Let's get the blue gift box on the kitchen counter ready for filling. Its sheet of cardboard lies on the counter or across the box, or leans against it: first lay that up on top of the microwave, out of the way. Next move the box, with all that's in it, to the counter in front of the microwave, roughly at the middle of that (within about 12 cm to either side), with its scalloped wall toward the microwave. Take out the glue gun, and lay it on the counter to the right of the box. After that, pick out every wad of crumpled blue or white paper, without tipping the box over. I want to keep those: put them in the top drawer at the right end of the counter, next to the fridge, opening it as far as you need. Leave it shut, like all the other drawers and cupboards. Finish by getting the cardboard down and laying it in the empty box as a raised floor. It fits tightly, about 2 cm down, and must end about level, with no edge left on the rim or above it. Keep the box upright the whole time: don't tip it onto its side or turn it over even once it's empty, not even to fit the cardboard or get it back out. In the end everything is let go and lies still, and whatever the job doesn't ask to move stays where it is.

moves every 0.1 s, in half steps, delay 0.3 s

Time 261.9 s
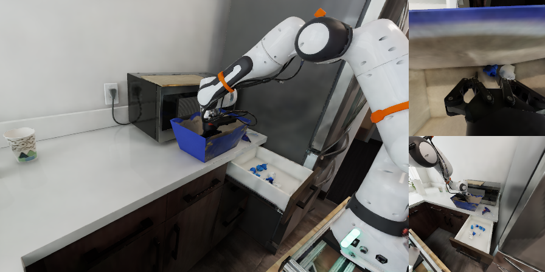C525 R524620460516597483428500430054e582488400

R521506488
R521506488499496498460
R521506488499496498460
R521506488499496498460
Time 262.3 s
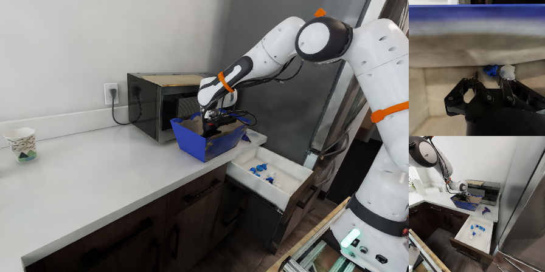C525 R524620460516597483429499429054e582488400

R522508490499496498460
R524510491499498498469
R523510493499498498479
R524510491498498496486
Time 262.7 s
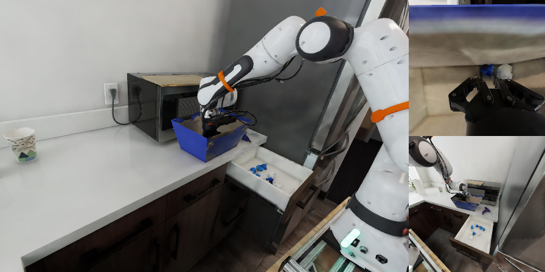C525 R523619459516597483430499429026e582488400

R523510492498498496487
R523510492498498496487
R523510492498498496487
R523510492
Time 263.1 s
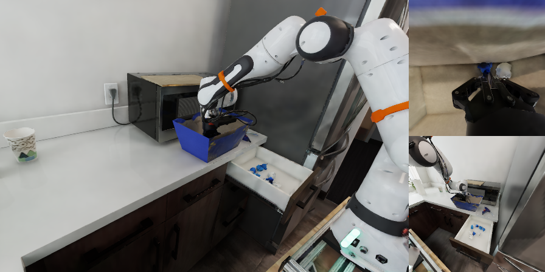C525 R523619459516597483430499429013e582488400

R523510492
R523510492
R523510492
R518486496
R513462500
R505414506
R495370513
R485328520
R478306524
R500500500500500500500
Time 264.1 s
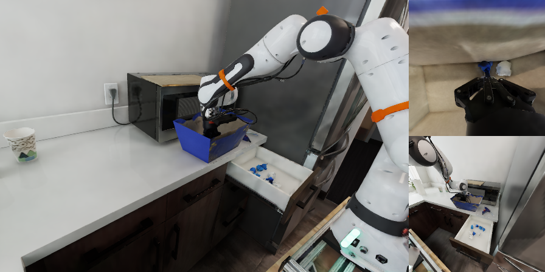C525 R523614461516597483430499429000e583486399

R500500500
R507534492
R502512499
R495494504
